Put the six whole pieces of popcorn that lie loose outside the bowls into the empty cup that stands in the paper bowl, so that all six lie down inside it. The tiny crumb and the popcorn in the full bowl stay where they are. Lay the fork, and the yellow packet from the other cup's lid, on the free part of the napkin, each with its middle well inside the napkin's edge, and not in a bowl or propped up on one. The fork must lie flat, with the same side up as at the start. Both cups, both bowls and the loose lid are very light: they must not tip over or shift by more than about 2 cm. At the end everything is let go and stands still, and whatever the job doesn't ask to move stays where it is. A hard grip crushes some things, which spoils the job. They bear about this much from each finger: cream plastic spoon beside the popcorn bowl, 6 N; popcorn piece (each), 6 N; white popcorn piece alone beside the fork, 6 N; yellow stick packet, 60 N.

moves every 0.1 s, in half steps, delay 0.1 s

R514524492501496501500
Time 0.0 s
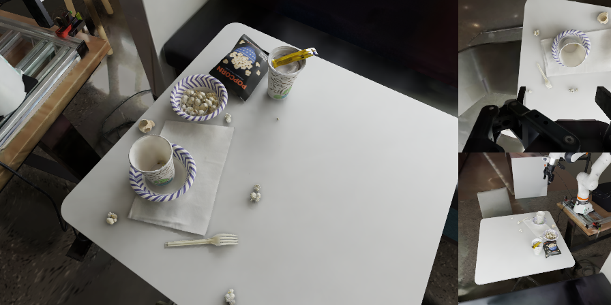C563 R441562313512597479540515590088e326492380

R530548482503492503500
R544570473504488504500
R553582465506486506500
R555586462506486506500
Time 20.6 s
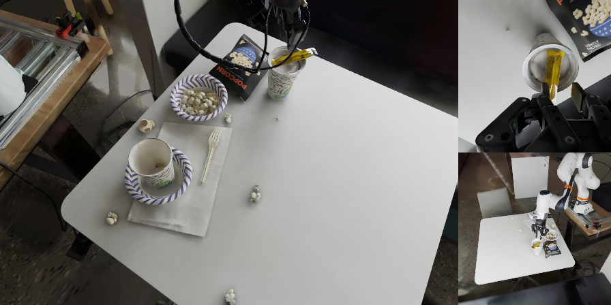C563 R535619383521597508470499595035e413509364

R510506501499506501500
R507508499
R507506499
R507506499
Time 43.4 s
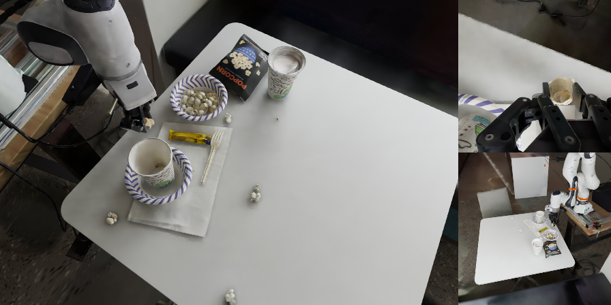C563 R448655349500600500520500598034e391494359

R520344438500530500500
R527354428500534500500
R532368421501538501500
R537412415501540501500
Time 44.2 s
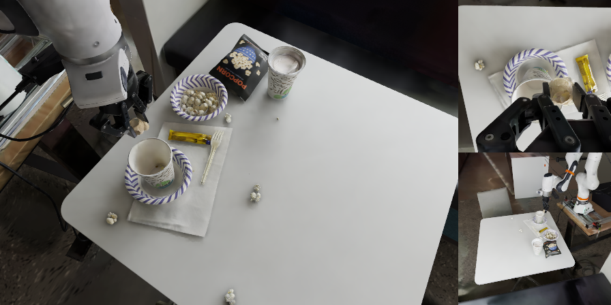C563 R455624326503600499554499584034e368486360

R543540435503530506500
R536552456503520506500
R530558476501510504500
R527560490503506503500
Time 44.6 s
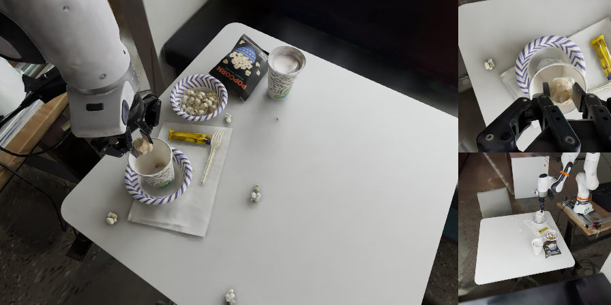C563 R457628317501600499565500576034e375488356

R523556497
R523546497
R524536499
R524530499
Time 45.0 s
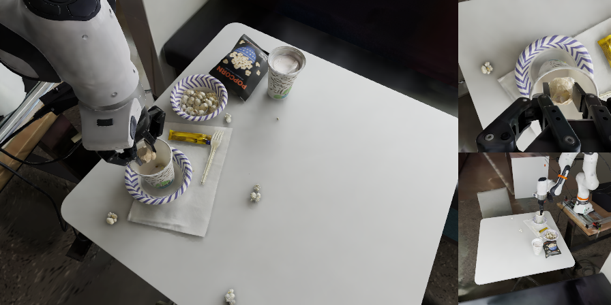C563 R457635317500600499566501575034e381490354

R523528500
R523528500
R521528502
R521528502
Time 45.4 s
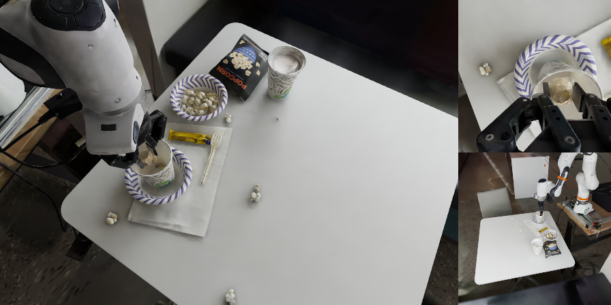C563 R458638316500600499566501575034e383491353

R521522502
R521518502
R523512503
R523510503
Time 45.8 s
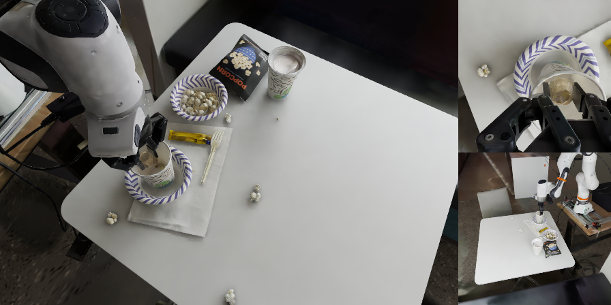C563 R457640316499600499566501575034e385492353

R523510503
R523510503
R520510503
R514508503
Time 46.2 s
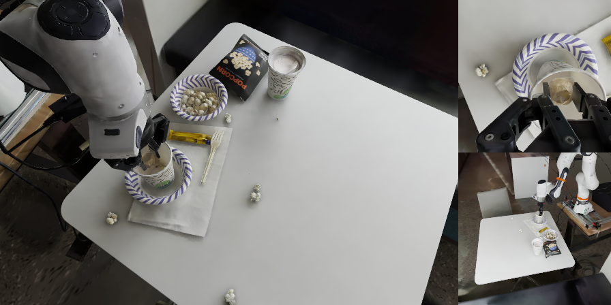C563 R459640316500600499567500574034e386492353

R508506503
R503502503
hold
hold
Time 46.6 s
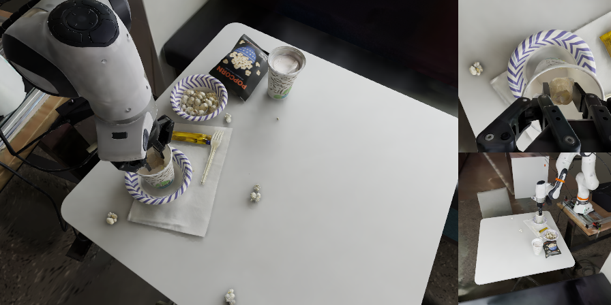C563 R460641317500600500567500575034e388493352

R497496500
R497496500
R497496500
R497496500
R497496500
R497496500
R497496500
R497496500
R497496500
R497498500
R496498501
R496500501
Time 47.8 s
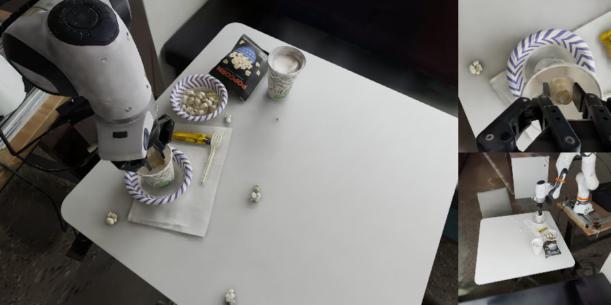C563 R461641317500600500566500575034e387493352

R496500501
R496500501
R496500501500500500507
R496500501500500500507
R497500500500500500506
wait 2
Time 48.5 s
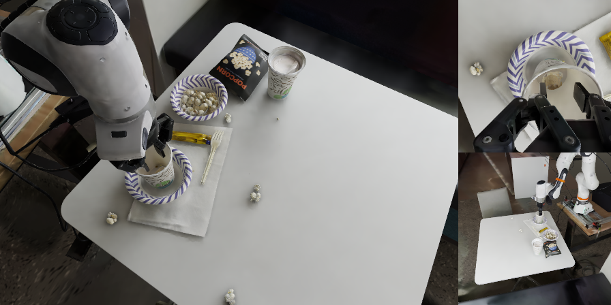C563 R460641317500600500566500575041e387493352

hold
hold
hold
R500474500
R500446500
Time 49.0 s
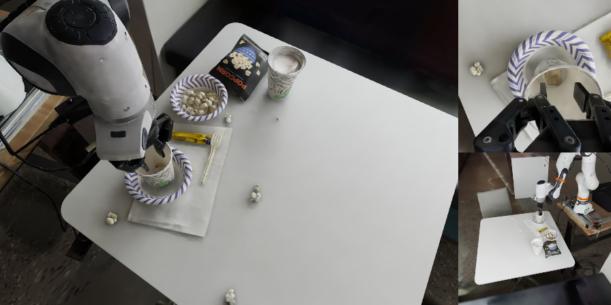C563 R460641317500600500566500575041e386492352

R510420482500504500500
R519402465499508501500
R533422442500512503500
R546452424500516503500
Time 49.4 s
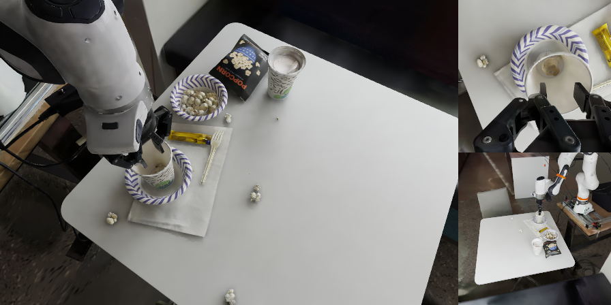C563 R462631314502600500568498574041e382490354

R551484415499518504500
R556514411500520506500
R561534411501522507500
R564546411501522507500
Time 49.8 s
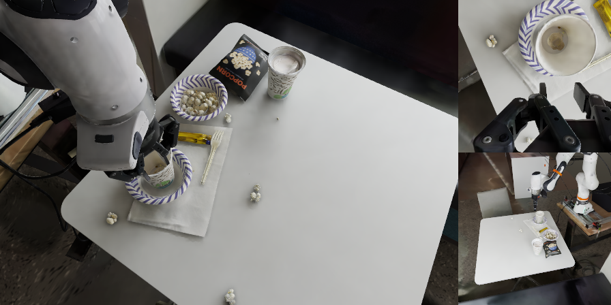C563 R466624305503600499572498570041e381490353

R568552410501522507500
R568554410501522507500
R567552411503522506500
R567552408503522506500
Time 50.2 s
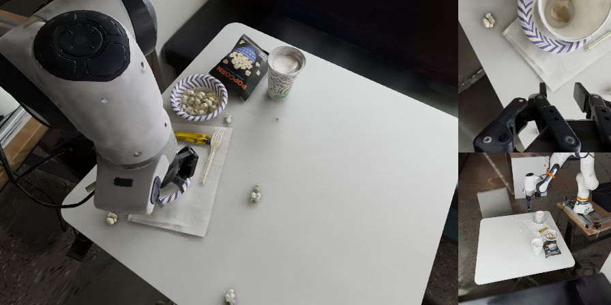C563 R474629292503600499579498562041e392496346

R567552408503522506500
R566552410503522506500
R567554411501522504500
R567556411501522504500
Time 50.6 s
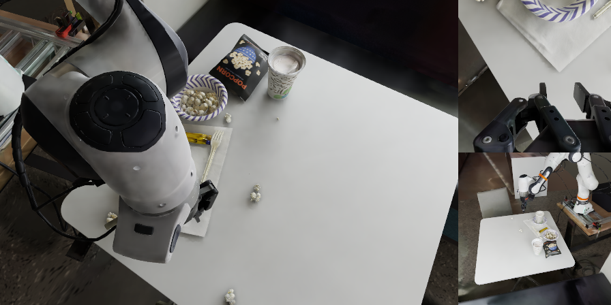C563 R482633280502600499584498554041e401504340

R567556411501522504500
R566558410503522506500
R567558408503522506500
R564558411503522506500
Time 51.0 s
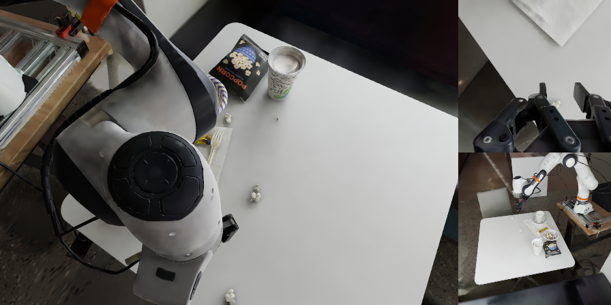C563 R489637269502600499588498547041e408513335

R551550432501518504500
R546548441501516504500
R540544449501514504500
R537540455503514503500
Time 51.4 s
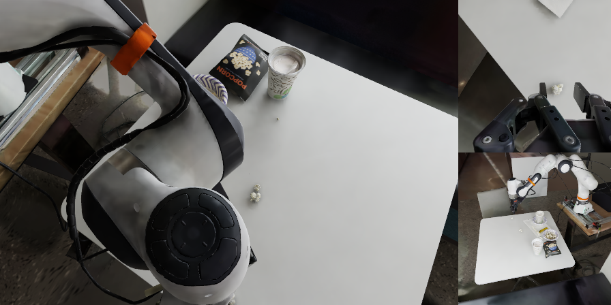C563 R495641259502600499591499540041e413522329

R533538456503514503500
R527538462503512503500
R520536469503510503500
R517534475501510504500
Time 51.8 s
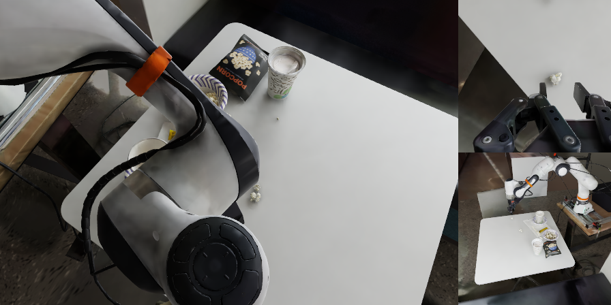C563 R499643254502600499593499537041e416528327

R516532476501510504500
R516532476501508504500
R516532476503508503500
R513532476503508503500
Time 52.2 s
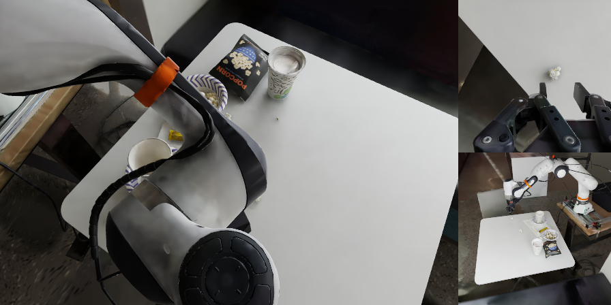C563 R501644252502600499593499536041e417532325

R509532480503508503500
R507530484503508503500
R504528490503508503500
R504526493503508503500
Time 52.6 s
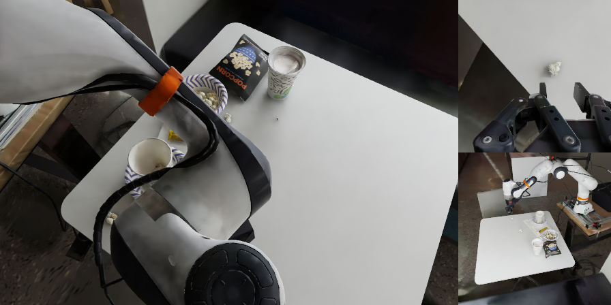C563 R502645250502600499594499535041e417534324

R503526494503506503500
R503526494504506504500
R504522493503504503500
R506514492
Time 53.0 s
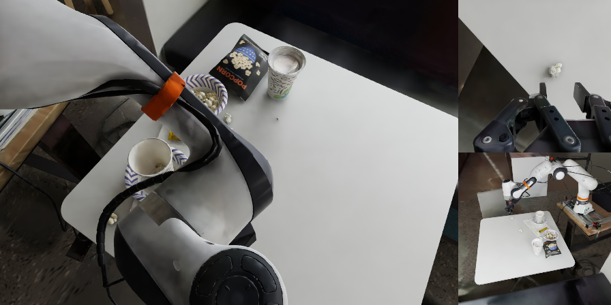C563 R502647250500600500594500533041e418536323

R506506494
R504498499
R503494503
R501494504
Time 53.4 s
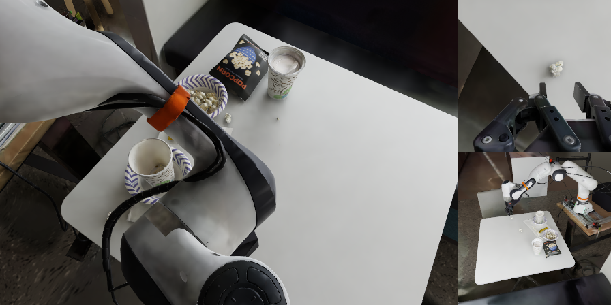C563 R502649249500600500595500532041e419539322

R499496504
R496498504
R494498503
R494498503
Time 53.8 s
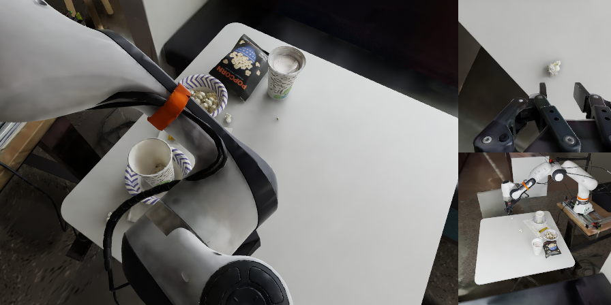C563 R503648249500600500595500532041e419539322

R494498503
R494498503
R494498503
R494498503
R494498503
R494498503
R496498501
R499496501
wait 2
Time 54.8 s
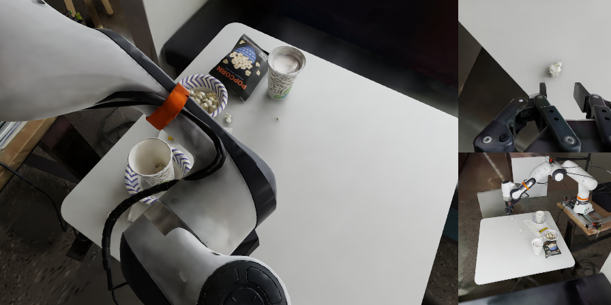C563 R502648249500600501595500532041e418539322

hold
hold
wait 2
R499518510
R497532523
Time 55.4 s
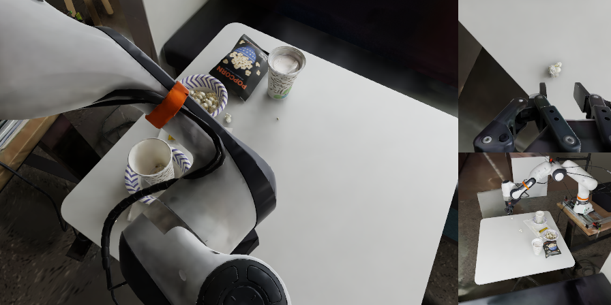C563 R502648250500600501595500532041e418538322

R497532520
R500536517
R500534511
R501534507
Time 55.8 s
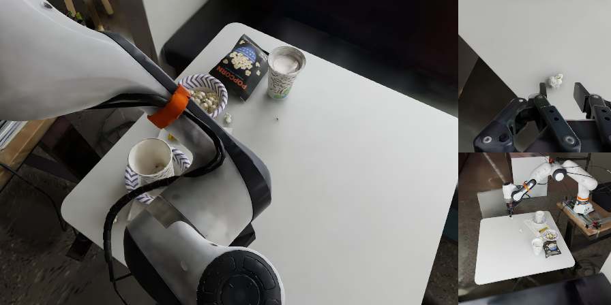C563 R501653253499600502595500533041e419538323

R503526503
R504526499
R506526494
R507528493
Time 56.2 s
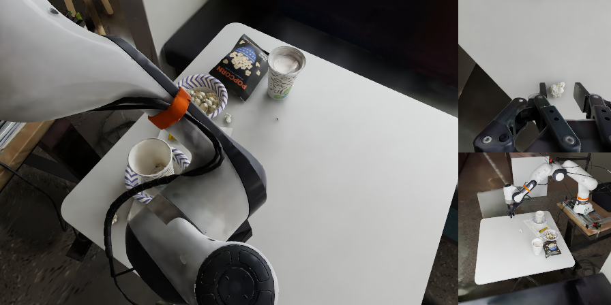C563 R500656255499600502594500533041e419538323

R509530492
R507532490
R509532489
R509526489
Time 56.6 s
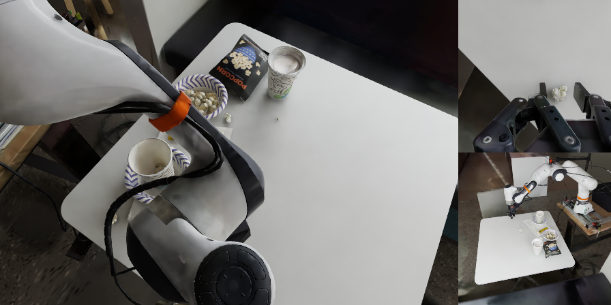C563 R500658255499600502594500533041e419539323

R509522489
R510516487
R511514489
R511512489
